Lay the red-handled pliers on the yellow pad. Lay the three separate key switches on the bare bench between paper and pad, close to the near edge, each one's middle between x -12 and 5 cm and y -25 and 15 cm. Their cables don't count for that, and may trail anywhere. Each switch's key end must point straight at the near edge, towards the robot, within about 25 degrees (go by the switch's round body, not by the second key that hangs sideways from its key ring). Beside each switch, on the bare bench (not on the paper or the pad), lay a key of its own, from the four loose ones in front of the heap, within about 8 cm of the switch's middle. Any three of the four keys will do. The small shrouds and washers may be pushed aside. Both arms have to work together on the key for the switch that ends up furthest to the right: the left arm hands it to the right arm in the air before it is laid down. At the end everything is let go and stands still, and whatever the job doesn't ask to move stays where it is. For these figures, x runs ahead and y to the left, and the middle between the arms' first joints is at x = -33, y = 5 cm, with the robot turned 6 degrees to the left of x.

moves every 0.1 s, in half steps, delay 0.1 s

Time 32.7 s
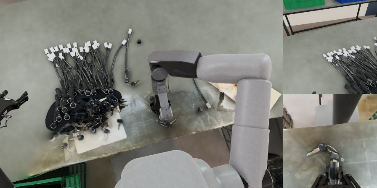C574 R524749295510588453401504486019e578645304 L384703307508558581599500489070e412704192

R497500503
R497498503
R499498504
R499498504
R497498503
R499498504
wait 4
R498498500500500500519
R498498500500500500519
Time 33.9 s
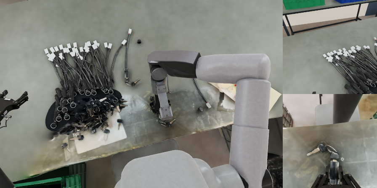C574 R524749295511588454401504485021e578645304 L384703307508558581599500489070e412704192

R500498500500500500516
hold
R492458508504502501500
R484418519509502504500
R466428542519502508500
